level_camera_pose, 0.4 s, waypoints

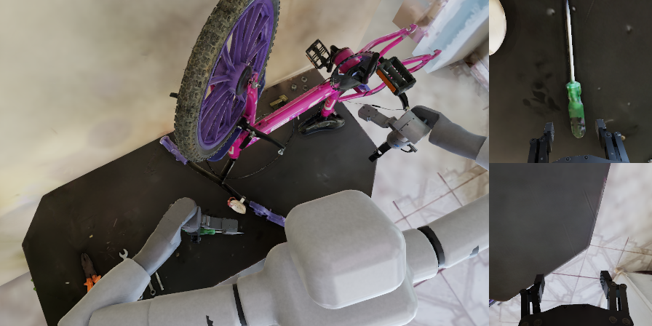R 414 1139 412, 1 99 11, 72 -9 68, 72. L -190 1170 158, 0 100 1, -6 1 -100, 56. Camera 1221, -3 95 31, 100 3 0
R603785353501599511572491568072 L453793289500600501494501400056

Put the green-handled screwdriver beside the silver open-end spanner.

R603785353501599512572491568072 L453793289500600500494500400056
